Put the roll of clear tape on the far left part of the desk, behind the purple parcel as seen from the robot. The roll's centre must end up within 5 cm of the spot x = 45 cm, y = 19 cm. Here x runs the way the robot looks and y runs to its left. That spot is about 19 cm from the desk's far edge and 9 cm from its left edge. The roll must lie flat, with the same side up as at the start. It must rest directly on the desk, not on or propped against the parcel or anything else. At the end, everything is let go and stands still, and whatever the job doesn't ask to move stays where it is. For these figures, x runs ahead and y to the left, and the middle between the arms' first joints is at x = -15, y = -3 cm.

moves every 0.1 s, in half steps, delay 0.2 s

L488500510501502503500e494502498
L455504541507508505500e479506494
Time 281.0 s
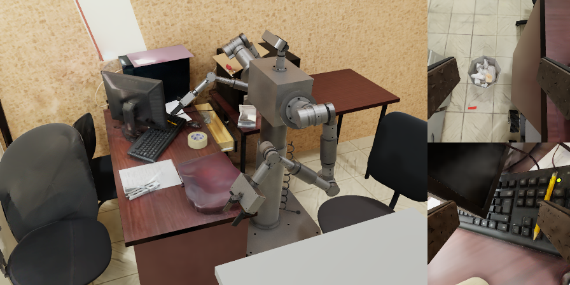C535 R434790734428564473505543590078e577765760 L511787523447582478461499592078e620780561

L411498584509516510500e452512486
L372488629513526518500e430514482
L349478674516534521500e411514481
L346464718518540522500e388512479
L356452758517546523500e372504482
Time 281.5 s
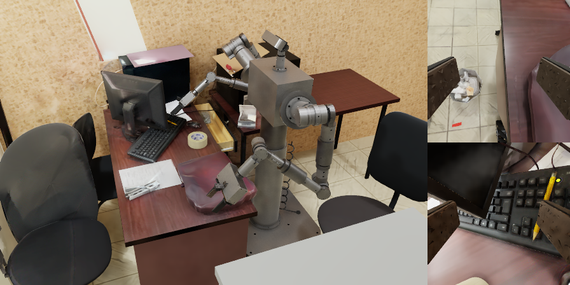C535 R434790734428564474505543590078e577765760 L489784546436576493477489597078e608782558

L382448787516548521500e363494485
L418452805513552518500e350480491
L456462806507552515500e348466496
L492484794500550511500e349454505
L522510767495548509500e354440514
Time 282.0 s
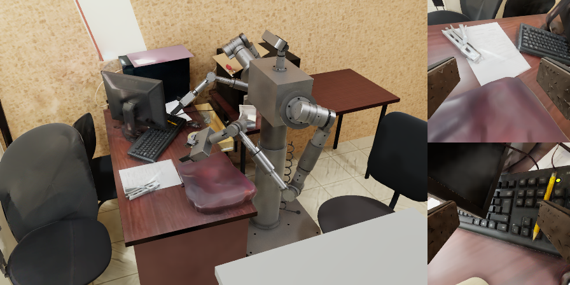C535 R434790734428564474505543590078e577765760 L458771620428560535524474594078e573780554

L538534728491542507500e365430518
L542558684485536505500e376422524
L533574640481530506500e391418529
L518580599481522506500e407420531
L503578561481514506500e425424529
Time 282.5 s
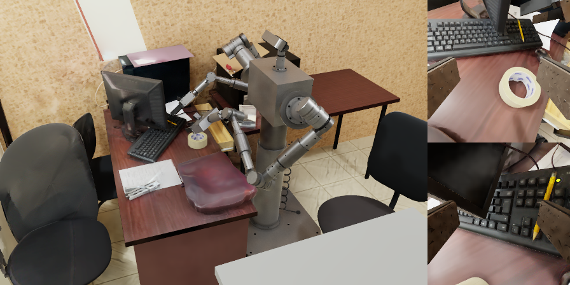C535 R434790734428564474505543590078e577765760 L466778684443559557561483578078e537763558

L489568534483510506500e440432529
L480554518485506507500e455442524
L479540505490502505500e470458518
L485522501495502502500e484476509
L493510497e494492504
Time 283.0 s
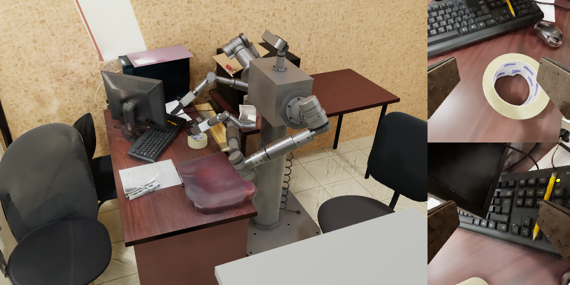C535 R434790734428564474505543590078e577765760 L466796697447565554570498571078e520745565

L495506496
L497506497
L497504497
L497504497
L495506496
L498504499
hold
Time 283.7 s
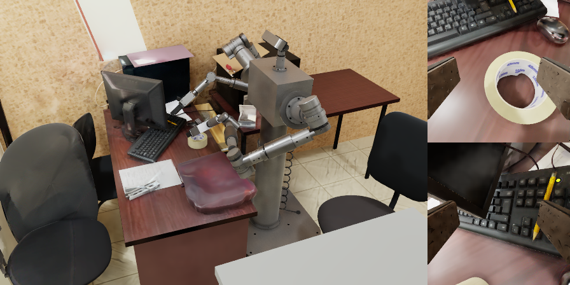C535 R434790734428564474505543590078e577765760 L465798697447565554571500570078e518743566

hold
hold
L496512499500498500472
L493522497498498499472
L494522498498500499490
L493522502
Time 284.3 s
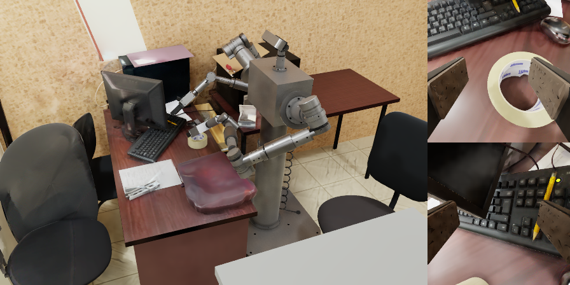C535 R434790734428564474505543590078e577765760 L464799697446565553570501571056e518743566

L492526504
L492526504
L495518502
L494518504
L493524506
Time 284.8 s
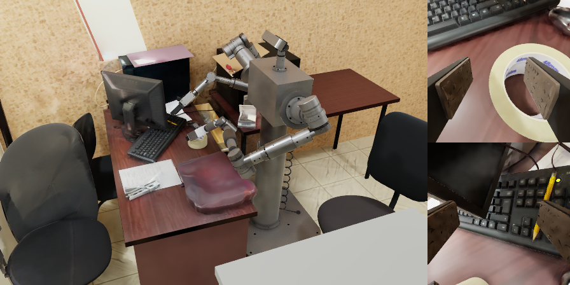C535 R434790734428564474505543590078e577765760 L462805697446566553570501571051e519744568

L495526509
L495518507
L495516507
L493522508
L495518507
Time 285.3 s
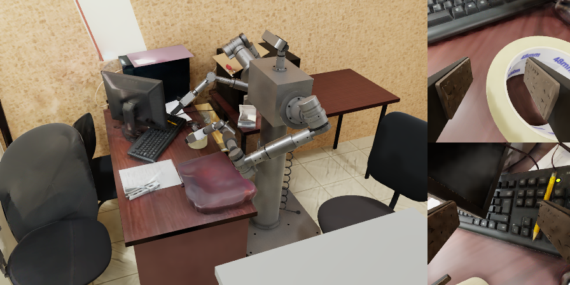C535 R434790734428564474505543590078e577765760 L460811699446566553571501571051e520746570

L499510504
L499504502500500500460
L500502500500500500460
L500500500500500500468
L498500499500500500475
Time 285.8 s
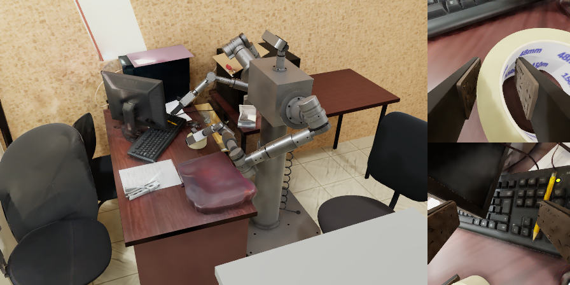C535 R434790734428564474505543590078e577765760 L459814700446565553571501571028e521747572

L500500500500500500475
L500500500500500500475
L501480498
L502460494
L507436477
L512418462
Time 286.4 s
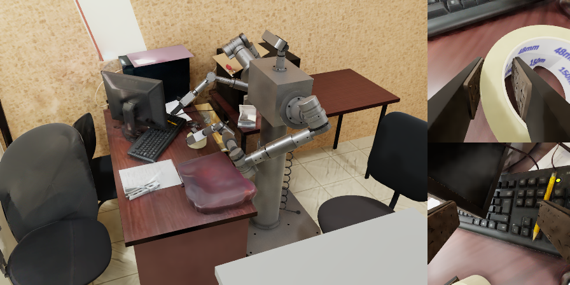C535 R434790734428564474505543590078e577765760 L459813699446566552570501571025e521746571

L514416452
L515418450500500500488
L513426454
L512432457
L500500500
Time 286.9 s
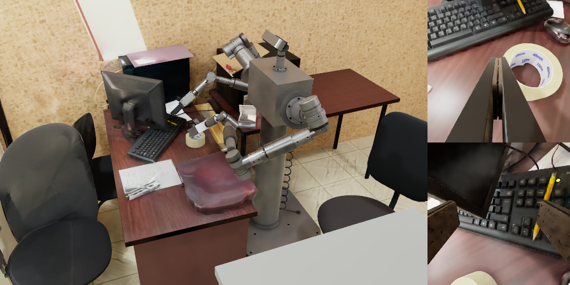C535 R434790734428564474505543590078e577765760 L464792689447566553570500571000e516740559

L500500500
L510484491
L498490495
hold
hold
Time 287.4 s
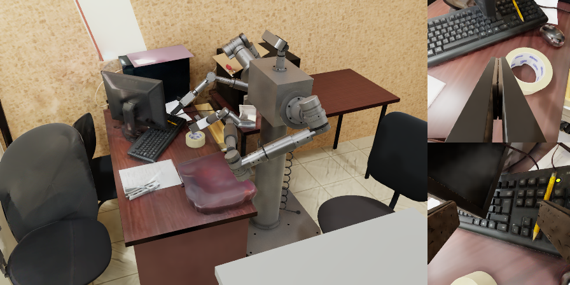C535 R434790734428564474505543590078e577765760 L465785685446566553571500571000e515737555

hold
L498510506497500497540
L495520513494500493540
L494520517494500493534
L496520516494500493512
L498516512496500494500
L498516512495500496500
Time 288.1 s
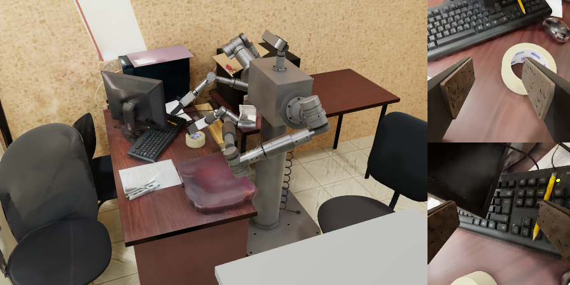C535 R434790734428564474505543590078e577765760 L464790688450570550570500571048e514735559

L497518514493500495500
L497516514494500493500
L497514514496500494500
L496514511497500497500
L496512509497502497500
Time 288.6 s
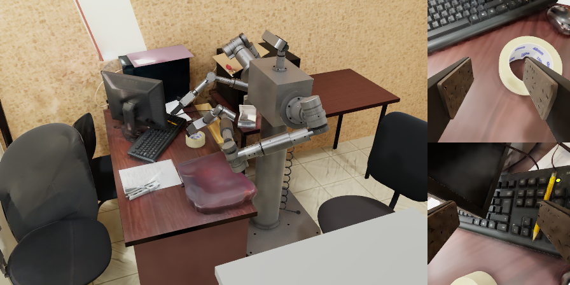C535 R434790734428564474505543590078e577765760 L463795691453575546570500571049e513733565

L498512510495500496500
L498510510
L500506506499500497500
L499506504
L496506505497500497500
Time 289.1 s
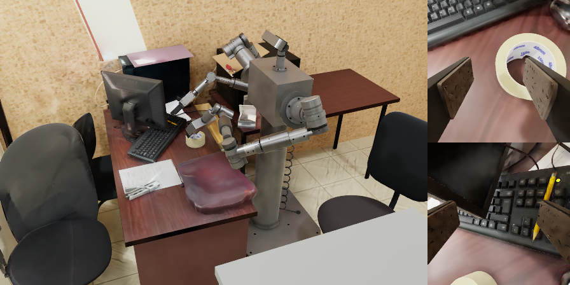C535 R434790734428564474505543590078e577765760 L463798693456578544571500571049e512732570

L498508506
L500506506
L500506506499500497500
L498504506
L499502504
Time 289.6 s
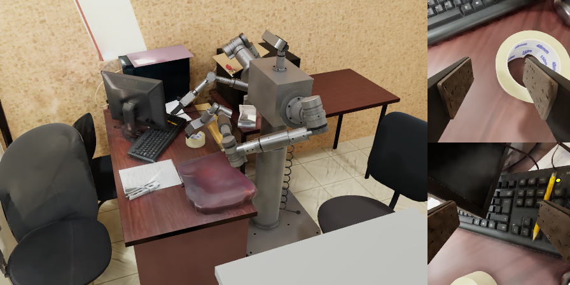C535 R434790734428564474505543590078e577765760 L462800694457580542570500571049e512732573

L499504502498500499500
L499504504
L499504504499500497500
L499504504
L499502504
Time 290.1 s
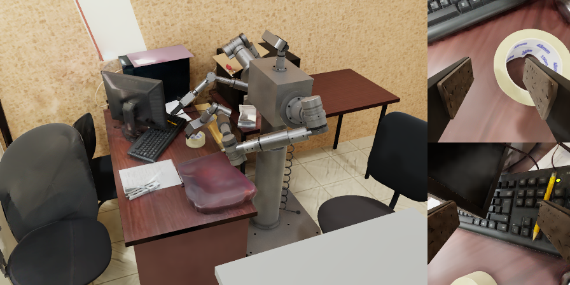C535 R434790734428564474505543590078e577765760 L462802695459581541571500571049e512731575

L501502503498500499500
L501504503
L499504504
L499504504499500497500
L499502504
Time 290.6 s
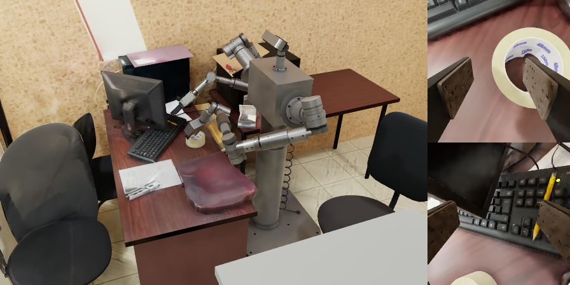C535 R434790734428564474505543590078e577765760 L461803696459582540571500571049e512731577

L499502504
hold
hold
hold
hold
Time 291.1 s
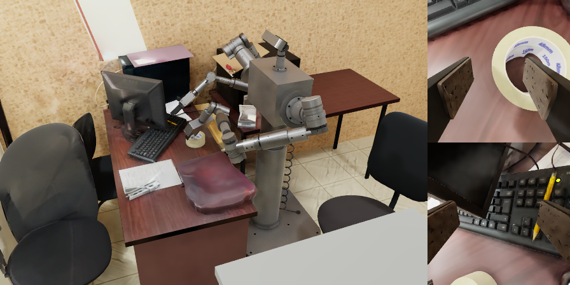C535 R434790734428564474505543590078e577765760 L461803696460583539570500571049e512731578

L499510504
L500520506
L500516506
L498514506
L498518506
L496518505
L496514505
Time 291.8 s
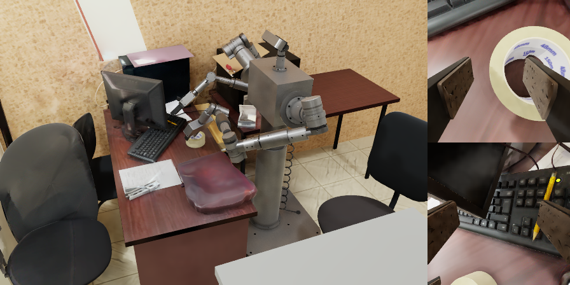C535 R434790734428564474505543590078e577765760 L460806698460583540571500571049e513732580

L499508504
L499508504
L496510505
L496510505
L499510504e496492509
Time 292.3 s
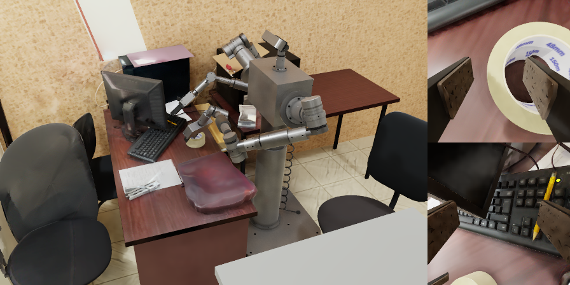C535 R434790734428564474505543590078e577765760 L459810699460583540571501571049e514733582

L499510504e497490507
L497510501
L497506503
L499504502
L499504502
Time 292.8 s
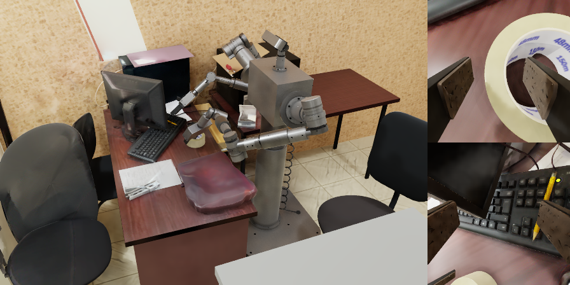C535 R434790734428564474505543590078e577765760 L459813699460583539570500571049e514733583

L499504502
L499504502
L499506502
L499506502
L499504502e495490507
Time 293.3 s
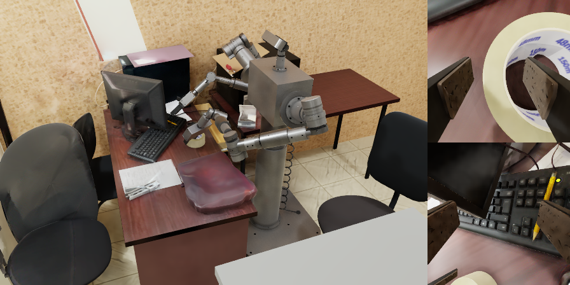C535 R434790734428564474505543590078e577765760 L458814700460583539570500571049e514733584

L497504501e495488507
L497504503
hold
L499502502
L499504502
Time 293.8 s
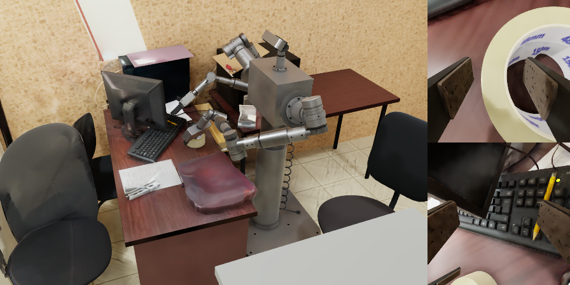C535 R434790734428564474505543590078e577765760 L458816700460583539570500571049e514732585

L499504502
L499504502
L499502502498500499460
L500500500498500499460
L500500500500500500469
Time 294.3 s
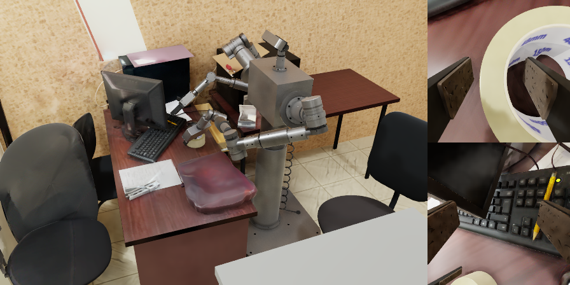C535 R434790734428564474505543590078e577765760 L458816701460583539570500571040e514732586

L500500500500500500477
L500500500500500500477
L500500500500500500477
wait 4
L500486500
L501472498
L504450484
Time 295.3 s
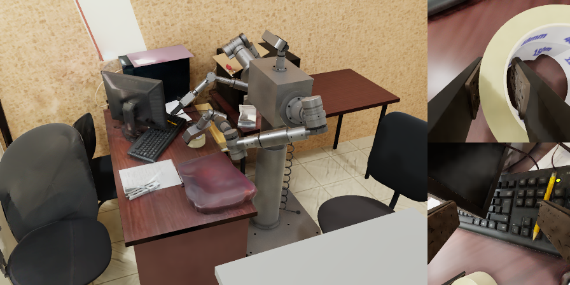C535 R434790734428564474505543590078e577765760 L458816701461583539571500571023e514731586

L508434473
L510432463
L511434459
L511434459
L511434459501500503490
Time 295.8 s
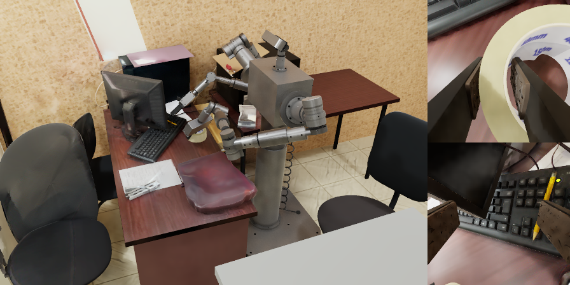C535 R434790734428564474505543590078e577765760 L460802694461584538570501571023e510726577

L509442465
L508452469
L503474482
L498494495
hold
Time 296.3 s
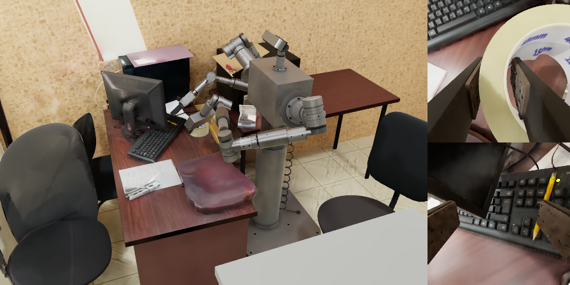C535 R434790734428564474505543590078e577765760 L463787685460583539571501571023e507720566

hold
L496496499e501504496
L485484494504500500490e505516487
L469472486508500501490e511530476
L453462472510498502490e517542466
L435458450512496502490e524554458
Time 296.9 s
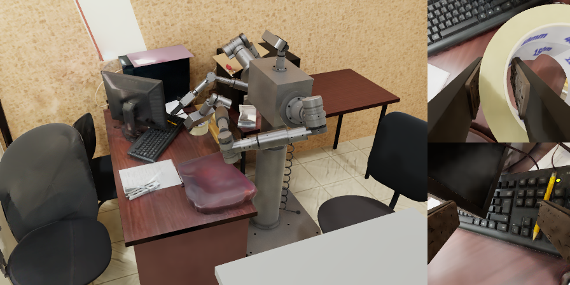C535 R434790734428564474505543590078e577765760 L461784685460582541572500570023e508723563

L419462425511494504490e533566451
L406470392509492504490e543574448
L402484358507488503490e553578445
L403504325506484502490e564580443
L415528295504482501490e574580445
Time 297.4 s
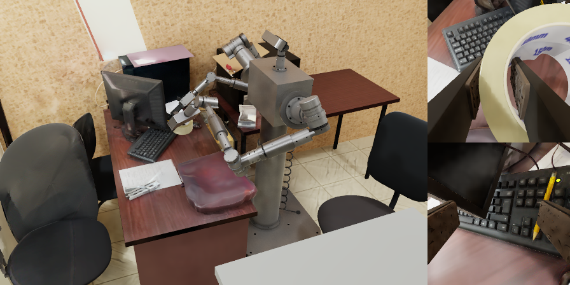C535 R434790734428564474505543590078e577765760 L440772665454576547569497572023e517738552

L432552272501480498490e582578447
L455574257498480495490e585572455
L482588252494480493490e589566461
L509596260492480493490e590558465
L532598277493482491490e585548472
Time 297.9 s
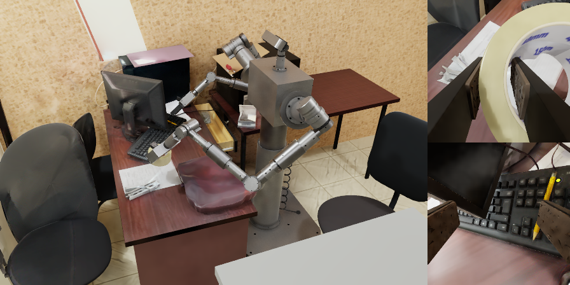C535 R434790734428564474505543590078e577765760 L421784606447576538557499582023e536758539

L548592304493484489490e577540478
L551578342495486492490e564530483
L543556386496490494490e548520490
L529534434498496495490e527510495
L510512478e510504497
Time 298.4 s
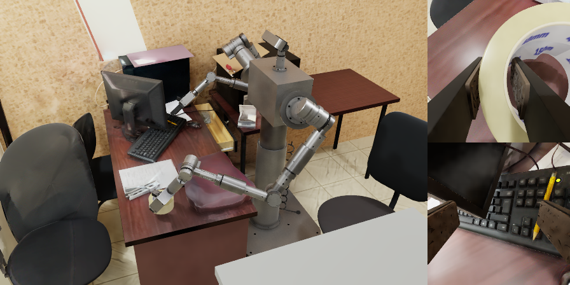C535 R434790734428564474505543590078e577765760 L430807553449582525544501590023e556769532

hold
hold
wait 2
L500506500
L500510500
L502510501
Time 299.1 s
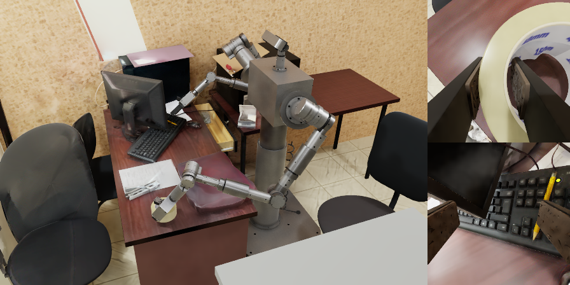C535 R434790734428564474505543590078e577765760 L433811548450583524544501590023e559770532

L500508500
L500506500
L500506500
L500506500
L500506500
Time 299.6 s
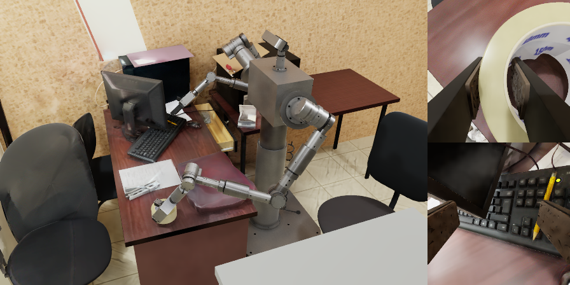C535 R434790734428564474505543590078e577765760 L433813547450583524543500590023e559770532

L500506500
L500506500
L500506500
L500506500
L500504500
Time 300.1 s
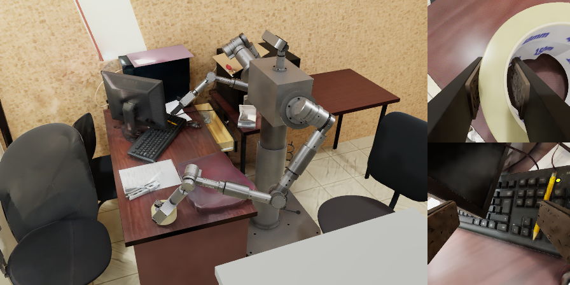C535 R434790734428564474505543590078e577765760 L433814547450583524543500590023e560770532

hold
L500504500
L500506500
L500504500
L500504500
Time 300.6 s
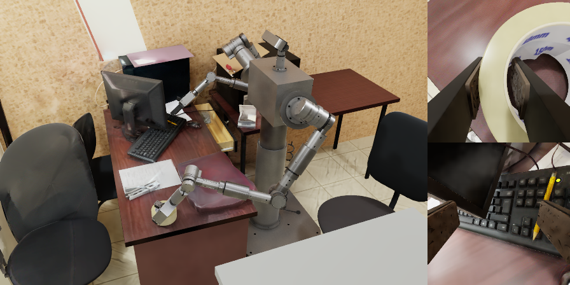C535 R434790734428564474505543590078e577765760 L433815547450583524543500590023e560771532

L500506500
L500504500
hold
hold
hold
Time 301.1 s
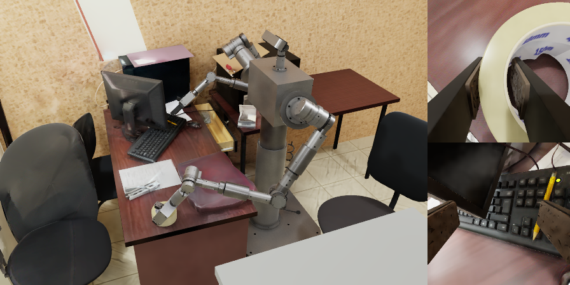C535 R434790734428564474505543590078e577765760 L433816547450583524543500590023e560771533

hold
L500502500
L500504500
L502506501
L500506500
hold
L500500500
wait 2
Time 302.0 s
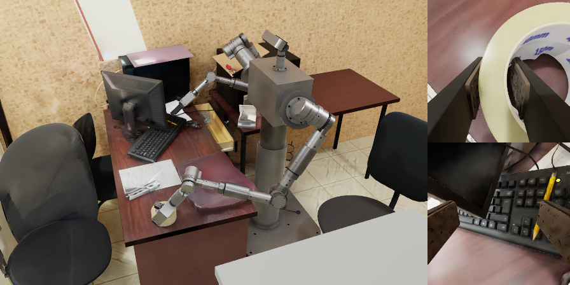C535 R434790734428564474505543590078e577765760 L432816548450583524544501590023e560771533

hold
L500502500500500500527
L500500500500500500527
L500500500500500500517
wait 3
L511476493
L523454489
L537434482
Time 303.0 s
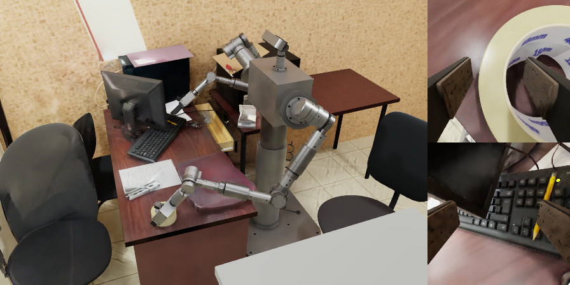C535 R434790734428564474505543590078e577765760 L433816548450583524544501590050e560771532

L547420477
L545428476
L538442478
L521470489
L506494496
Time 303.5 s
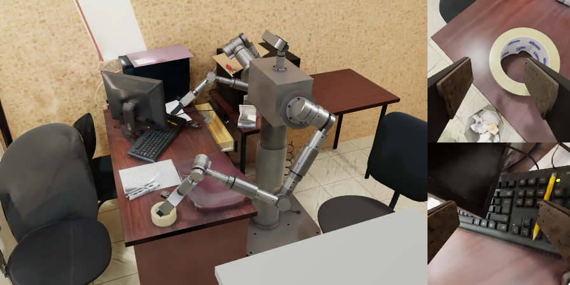C535 R434790734428564474505543590078e577765760 L442797544449582524544501590050e564770527

hold
hold
hold
hold
hold
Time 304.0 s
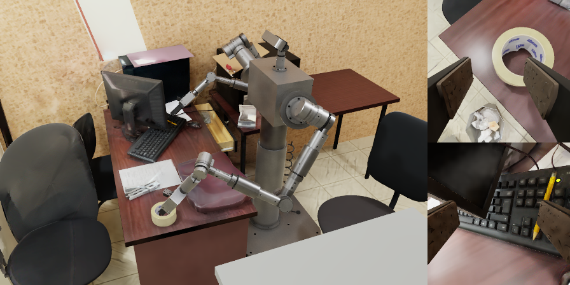C535 R434790734428564474505543590078e577765760 L444794542449582524544501590050e565770526

hold
hold
hold
hold
hold
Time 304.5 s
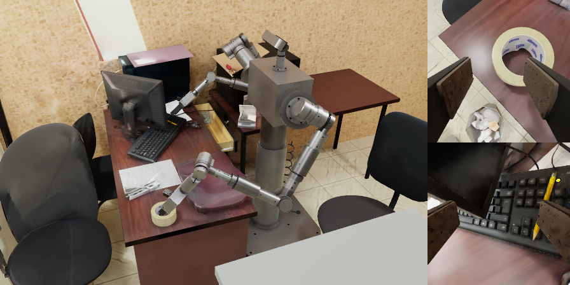C535 R434790734428564474505543590078e577765760 L444794542449582524544501590050e565770526

hold
hold
hold
hold
hold
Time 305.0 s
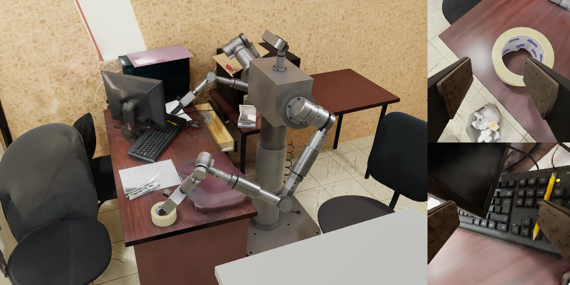C535 R434790734428564474505543590078e577765760 L444794542449582524544501590050e565770526

done
